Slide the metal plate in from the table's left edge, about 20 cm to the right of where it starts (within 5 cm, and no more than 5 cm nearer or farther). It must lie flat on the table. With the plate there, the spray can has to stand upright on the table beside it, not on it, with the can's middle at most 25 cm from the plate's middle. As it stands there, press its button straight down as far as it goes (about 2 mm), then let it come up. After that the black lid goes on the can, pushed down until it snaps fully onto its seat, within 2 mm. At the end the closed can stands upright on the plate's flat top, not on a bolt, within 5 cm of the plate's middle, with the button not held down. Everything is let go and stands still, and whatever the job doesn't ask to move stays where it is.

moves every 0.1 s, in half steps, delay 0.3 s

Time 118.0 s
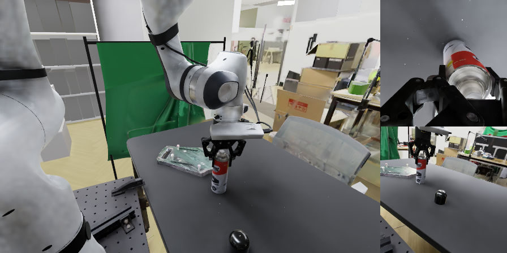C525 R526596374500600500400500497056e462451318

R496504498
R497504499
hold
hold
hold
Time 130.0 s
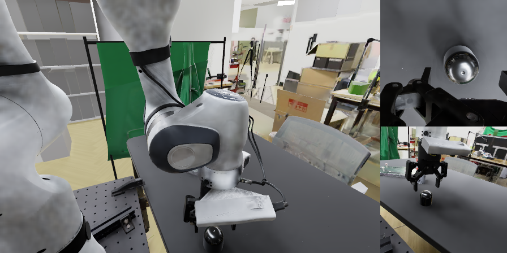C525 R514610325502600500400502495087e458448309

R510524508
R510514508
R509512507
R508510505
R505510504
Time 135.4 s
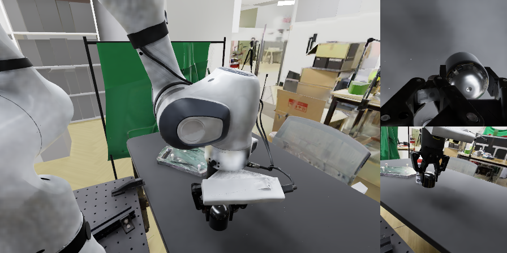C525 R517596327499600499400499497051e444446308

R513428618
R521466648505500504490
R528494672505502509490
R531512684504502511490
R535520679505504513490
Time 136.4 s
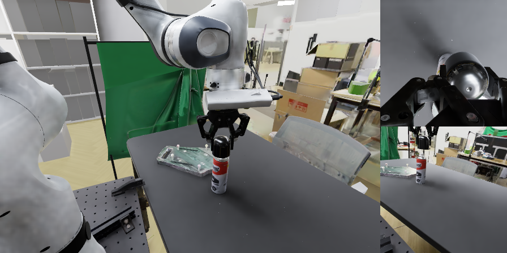C525 R522571363504600498400504496051e432445311

R508510533503502505490
R505506525
R504506523
R503506521
R502506520
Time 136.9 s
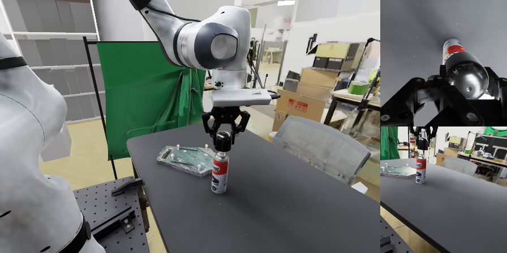C525 R525573372502600499400502496051e442446314

R502506515
R502504508
hold
hold
R499498494
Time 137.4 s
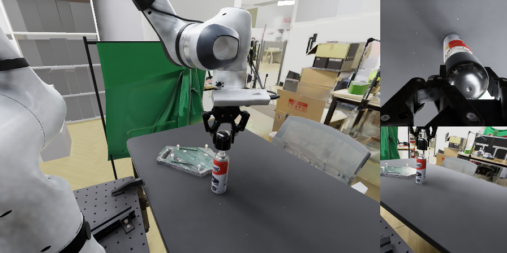C525 R526573374500600500400500496051e444446314

R499496494
R497496495
R497496495
R495496496
R497496495
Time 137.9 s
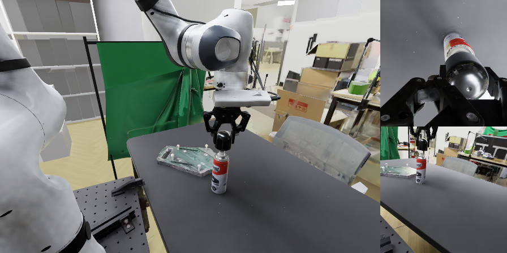C525 R526574375500600500400500497051e445446314

R498496497
R498496497
R498496497
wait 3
R499504498
R499504498
hold
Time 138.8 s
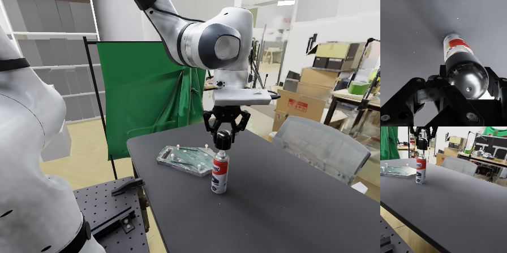C525 R526573375500600500400500497051e444446314

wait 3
R499520503
R499538503
R500548504
R503554510
R505552513
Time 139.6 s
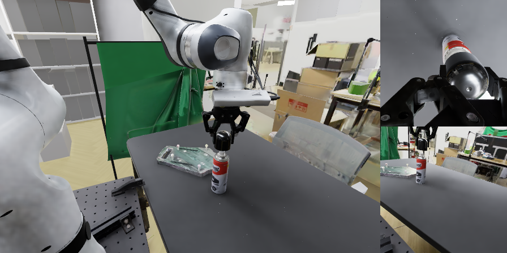C525 R525574374500600499400500496051e445446314

R507550515
R507546515
R507546515
R505546513
R502550511
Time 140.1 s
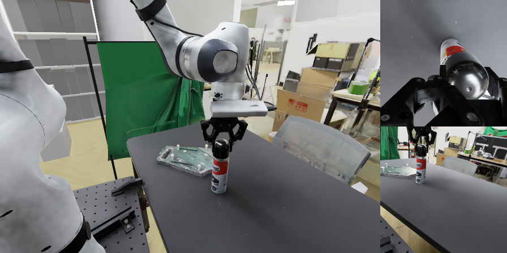C525 R524581373500600499400500495051e448447315

R494556506
R492564502500502504490
R487572498501502506490
R485576498500504507490
R484574496501504509490
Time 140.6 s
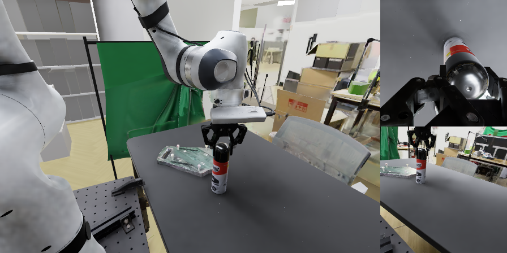C525 R525585374502600499400502495051e452447316

R484574496501504509490
R484574496503502510490
R484574496502502511490
R484574496502502511490
R484574496502502511490
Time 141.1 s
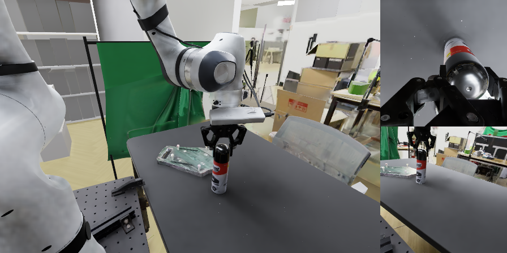C525 R526585374503600499400503495051e452447316

R484574496502502511490
R484574496502502511490
R487554498503502510490
R491532501502502508490
R493514504502502508490
R497494507502502508490
R496470505502502508490
R499446505501502506490
R501408506
R503378510
R494376525
R481388539
R458424574
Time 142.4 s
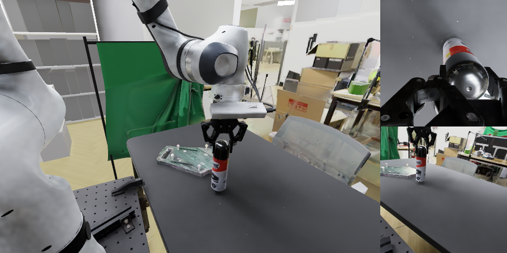C525 R525580374500600498400500497051e449447315

R441456603505498504490
R425480631505500504490
R416492651503502505490
R414496661503502505490
R418498666501504506490
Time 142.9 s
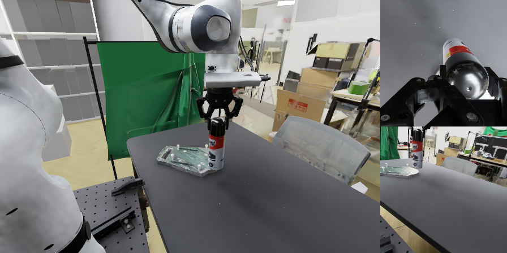C525 R520564383502600498400502495051e439445314

R434508647501504506490
R447518630501504506490
R470548595501504506490
R486574569501504506490
R499584549502504508490
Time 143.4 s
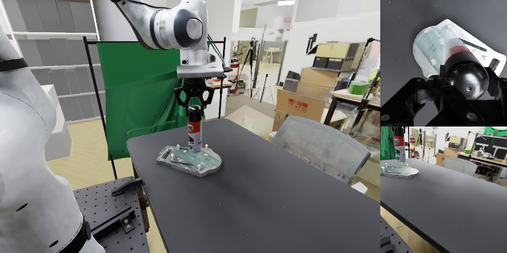C525 R503563408503600499400503495051e442446318

R505586539504502507490
R507568535505502504490
R508550533507504503490
R509528530505504501490
R508512528507504500490
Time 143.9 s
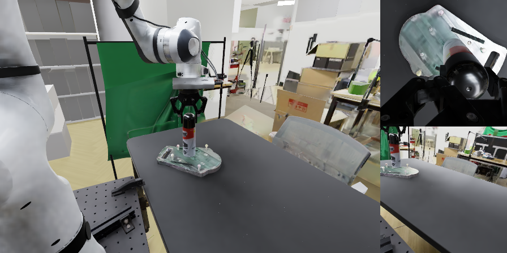C525 R499575415501600497400501495051e452449324

R508502525506502499490
R505504525504502500490
R506504522
R506502522505504501490
R505502520
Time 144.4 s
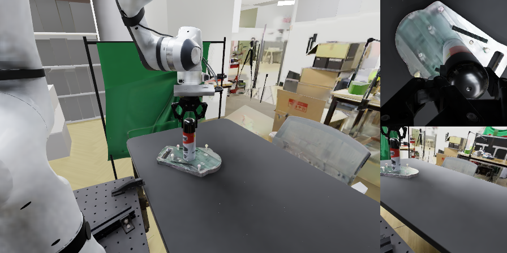C525 R499580416500600498400500495051e457451327

R505502516
R502502511
R500502504
hold
hold
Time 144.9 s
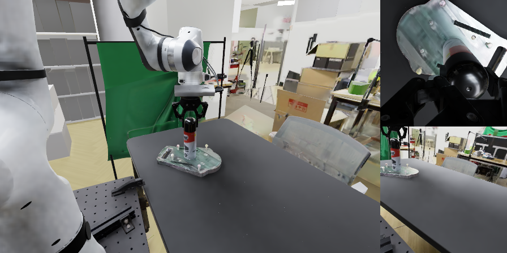C525 R500580418500600500400500496051e458452327

R498502497
R496502498
R498502497
R498502497
R498502497
R498502497
R498502497
R498502497
R498502497
R498502497
R498502497
hold
R498502497500500500536
R498502497500500500536
R498502497500500500536
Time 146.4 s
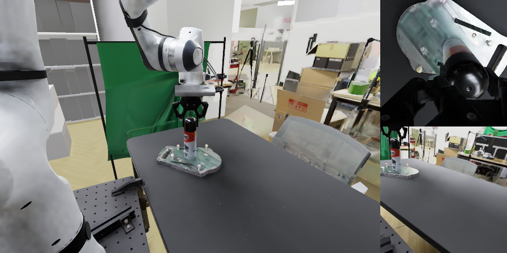C525 R500580419500600500400500497051e459452327

R500498500500500500529
R502496503502500499520
R503494505502500499511
R502494503
R501494502
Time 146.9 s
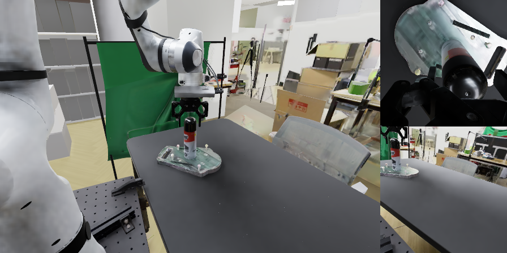C525 R500581418499600500400499497080e459452327

R501496502
R501496502
R501496502
R500496500
R500496500
hold
R500470500
R500442500
R500406496
R497380490
R495386487496496500500
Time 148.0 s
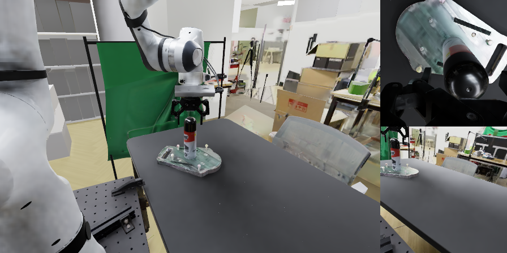C525 R500579419500600501400500498087e458451327

R493404485495496499500
R492444484494496501500
R493476485495496503500
R495498487495496503500
R496506489494496506500
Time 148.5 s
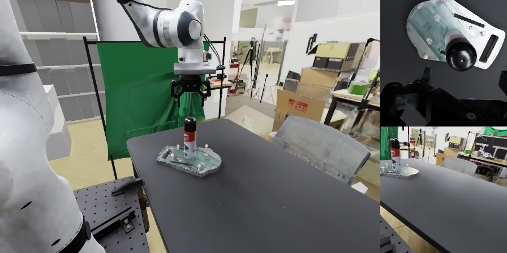C525 R501561420501600502400501499087e448448323

R496506489494496506500
R496506489496496505500
R499504494
R501504497
hold
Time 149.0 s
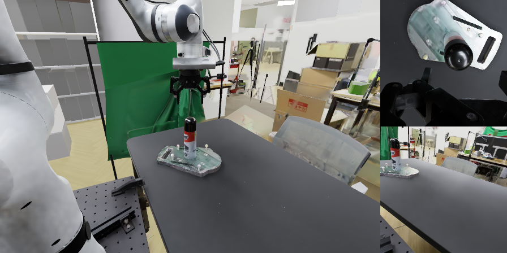C525 R500559419501600501400501498087e446447322

hold
hold
hold
hold
hold
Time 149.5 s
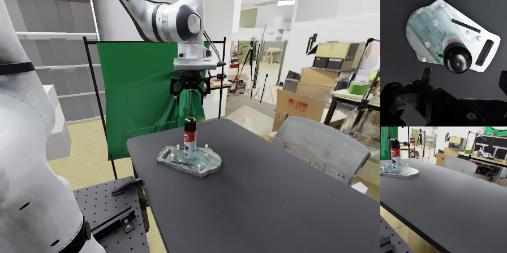C525 R500559418500600500400500497087e446448322

hold
hold
hold
hold
hold
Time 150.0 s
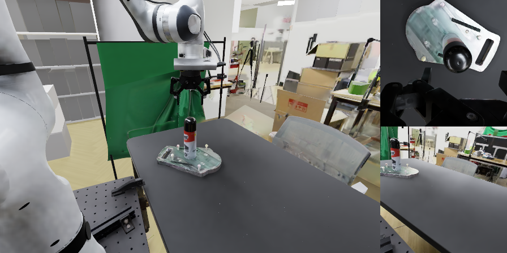C525 R500559419500600500400500497087e447448322

hold
hold
hold
hold
hold
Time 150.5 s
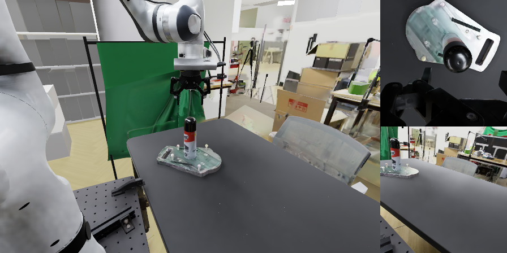C525 R500559419500600500400500497087e447448322

hold
hold
hold
hold
hold
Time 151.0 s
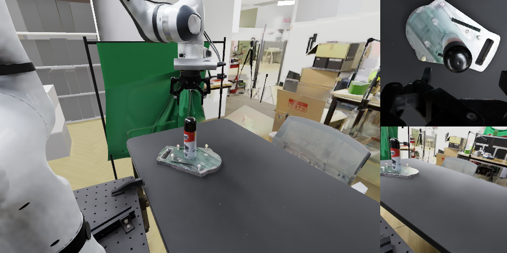C525 R500559419500600500400500497087e447448322

done
